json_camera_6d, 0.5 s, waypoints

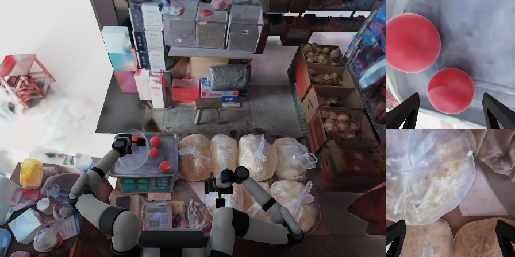R 123 319 1206, 1 55 83, -100 0 0, 89. L -375 101 1356, -12 28 95, 5 96 -28, 63. Camera 1345, 2 -57 -82
{"right": {"position": [0.123, 0.319, 1.206], "rotation": [0.001, 0.833, -0.553, -1.000, 0.004, 0.004], "gripper": 0.089}, "left": {"position": [-0.375, 0.101, 1.356], "rotation": [0.992, -0.010, 0.128, 0.046, 0.959, -0.278], "gripper": 0.063}}

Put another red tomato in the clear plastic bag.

{"right": {"position": [0.123, 0.319, 1.206], "rotation": [0.001, 0.833, -0.553, -1.000, 0.004, 0.004], "gripper": 0.089}, "left": {"position": [-0.299, 0.087, 1.285], "rotation": [0.991, 0.066, 0.117, -0.025, 0.945, -0.327], "gripper": 0.071}}
